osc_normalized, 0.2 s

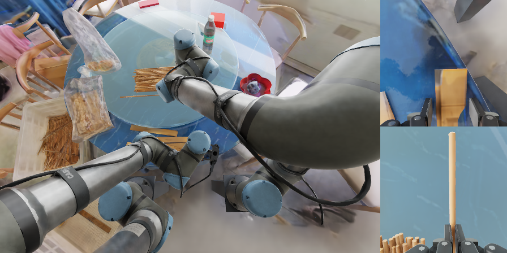R 518 11 96, -1 -1 -100, -100 -3 1, 7. L 181 -32 12, 0 0 -100, -96 27 0, 46. Camera 69 -10 763, 34 0 -94, -1 -100 -1

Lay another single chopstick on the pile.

[0.153, 0.268, 0.053, 0.000, 0.000, 0.000, 0.99, 0.000, 0.000, 0.000, 0.000, 0.000, 0.000, -0.05]
